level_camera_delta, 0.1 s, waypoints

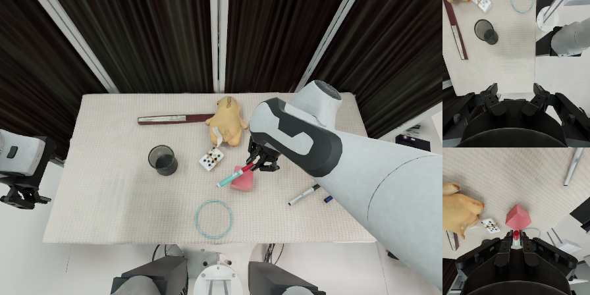R 112 700 214, -37 90 -23, 47 -3 -88, 15. L -395 545 122, 0 100 -4, -5 -4 -100, 85. Camera 848, 1 93 36, 100 -2 0

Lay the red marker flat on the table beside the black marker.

R529517490493498517485 L500500500
